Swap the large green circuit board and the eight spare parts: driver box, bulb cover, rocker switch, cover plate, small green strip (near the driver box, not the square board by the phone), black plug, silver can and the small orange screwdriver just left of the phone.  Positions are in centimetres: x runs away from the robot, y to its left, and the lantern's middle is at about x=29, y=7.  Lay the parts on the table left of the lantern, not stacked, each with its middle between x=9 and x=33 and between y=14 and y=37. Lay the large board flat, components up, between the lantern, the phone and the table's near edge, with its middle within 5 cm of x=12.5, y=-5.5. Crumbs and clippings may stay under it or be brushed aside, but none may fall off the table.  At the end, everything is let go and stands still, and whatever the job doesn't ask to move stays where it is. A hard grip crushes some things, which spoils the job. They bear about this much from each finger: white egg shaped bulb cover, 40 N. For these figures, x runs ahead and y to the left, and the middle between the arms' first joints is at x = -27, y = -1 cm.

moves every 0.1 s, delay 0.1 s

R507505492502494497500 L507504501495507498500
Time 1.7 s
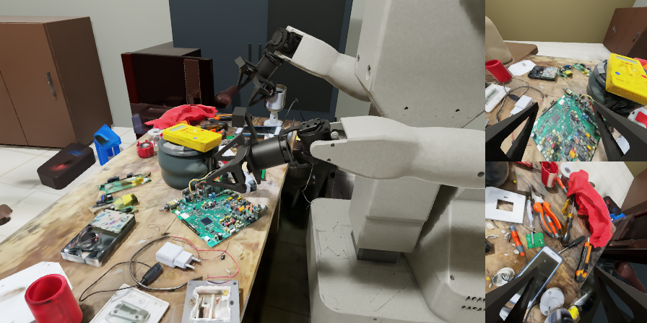C529 R500580511442581507461465585090e628578479 L482581393408536513513498599089e641570375

R508507492501494496500 L507504500493509498500
R511510490503490495500e508499502 L510506498490513498500
R509509494503494496500e505499494 L509504498492510499500
R513511487501485495500 L508503498490512498500
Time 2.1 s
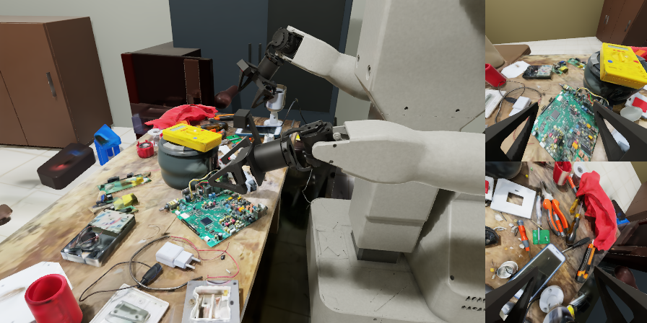C529 R502582508445583504451464579090e629578482 L485583394411540522526506596089e640568365

R509508490499487497500 L506503499490513498500
R512510491501482496500 L506502500488516498500
R509508496502489497500 L507502498488514498500
R511510491498482496500 L507502499488515497500
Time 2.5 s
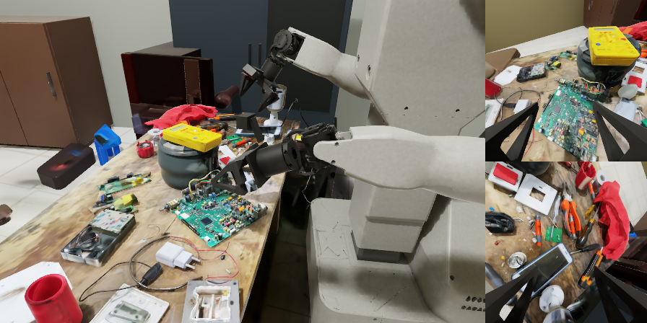C529 R505584503449586493434466567090e632578487 L488586394417547531543518588089e638565349

R508507495498487498500 L506501500489515497500
R510509494498482497500e506497535 L504501500489516498500
R507507498499488498500e505497531 L503500498489515498500
R511510495500481494463e499496544 L506502499485521497460
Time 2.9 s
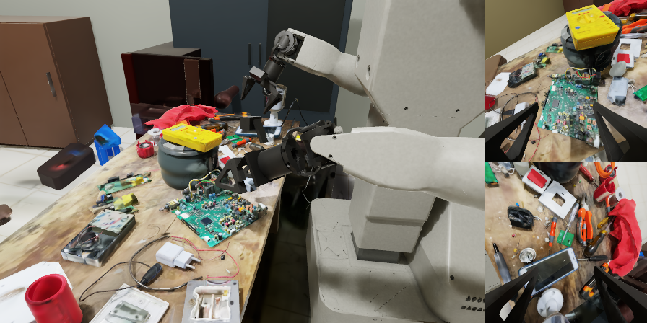C529 R508585499454586479421470553090e633577496 L492588394428557540562526574089e632560332

R513511492501474491463 L506502499480526496460
R513511488503471487477 L508503498476532495460e437459427
R509508493508473487500e471488568 L509504497472537494481e423450425
R508508491514476488500e467483573 L510505496469541493500e411443426
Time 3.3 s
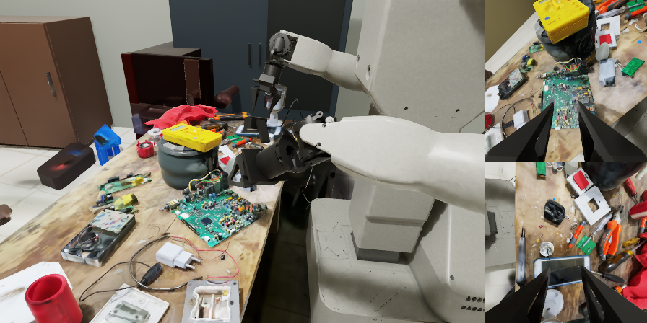C529 R514589494476592468404482522051e629575513 L496590395442567546579533552036e621552316

R514511491521475487500e459473585 L512505494465546492500e401438431
R518515491528475487500e448462594 L511505492466545492500e403442442
R513512497523482491500e454464581 L508504486467540493500e412447453
R516515497528481491500e438451589 L505502483469537494500e420453464
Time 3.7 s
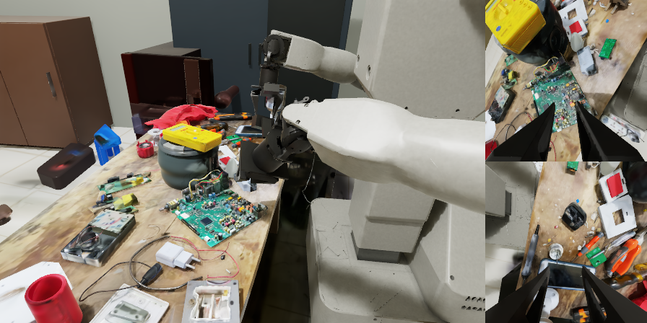C529 R517592488492597478400491497052e619570533 L500592399461579547592535517034e604543303

R513513503523486494500e446454576 L502501481472533495500e432461474
R512518504518491496500e458460560 L503501483473531495500e439470483
R508515510513495497500e468465548 L502500484476528496500e448477490
R505517510509498499500e480475532 L502500487477529496500e452484496
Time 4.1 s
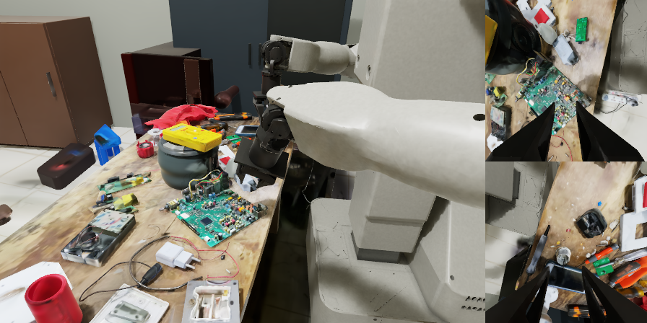C529 R521596485500600494402499483052e607561550 L503594397478590538594530483034e587536297

R499509509505500501500 L500498488479525497500e459490500
R497503504 L501499491479527497500e461496506
R500502499e491490511 L499498493483522498500e468500507
R501502498e488487514 L501500496481526497500e466505513
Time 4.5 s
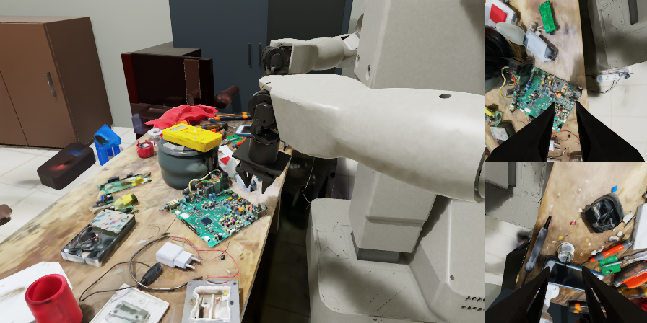C529 R522599487500600500402500482052e603554558 L506596395492597522586518453034e576534297

R499500504 L500504498482525497500
R493497507 L501508502485523497500e473511517
R502502499 L497504505492512499500
R505504496e494493507 L493497503498503501500
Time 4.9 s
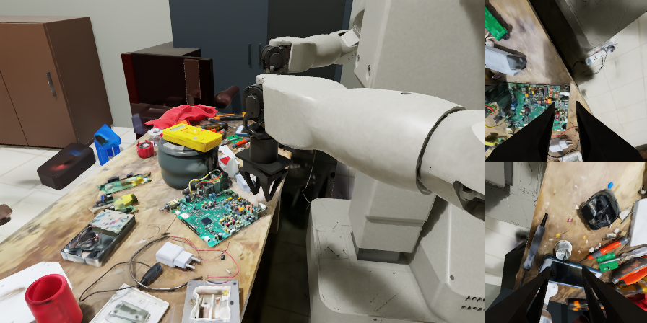C529 R520598488499600501402499483052e600552561 L510600394501600501568500427034e567536302

R503502498e494493507 L492494500
R498499502 L496497498
R495498504 L497497498
L497498498
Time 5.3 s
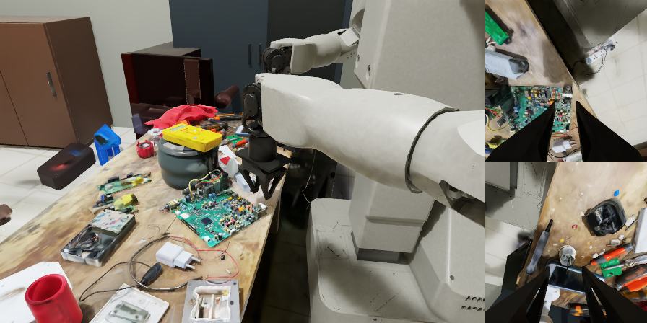C529 R522599487500600500402500482052e600551562 L509599395501600501567500426034e566537303

R502502499 L497498498
R502501500 L498498499
hold
hold
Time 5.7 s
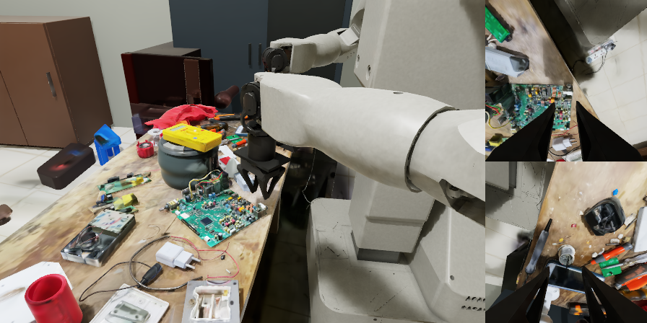C529 R522599487500600500402500482052e599550562 L508599394501600500567500426034e566537303

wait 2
R500508499 L500511499
R500516499499499499500 L500522497
R501522500 L500528498
R502524499e500499501 L504527501
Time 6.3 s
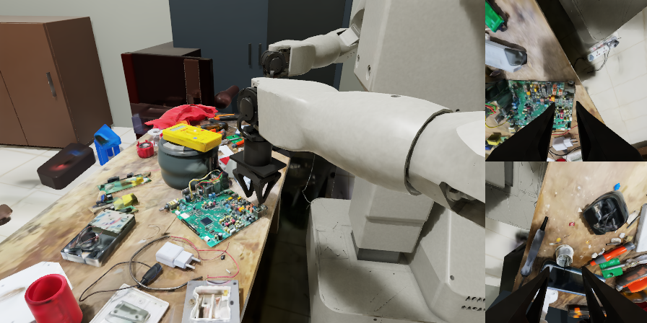C529 R520602488499600500402500482052e599550562 L506602393499600500568501426034e566537303

R504520498e498497503 L505519503501501499490e501503502
R502514500 L503510503501501500490e499499500
R495504504501500501460 L501504501500501500470
R496502503500500501460 L501504500500500500475
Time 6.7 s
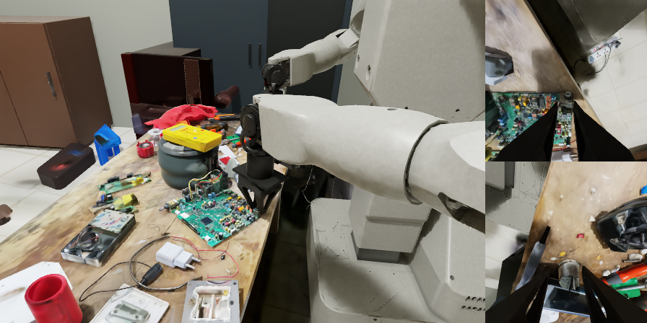C529 R523610486502600499402502481045e600551562 L508609393500600500567500426024e567538304

R499500501500500501462 L501504501501500500478
R499500501500500501464e498497503 L501504501501500500478
R500500500500500500464e497497503 L501504501501500500478
R500500501500500500464 L500503501
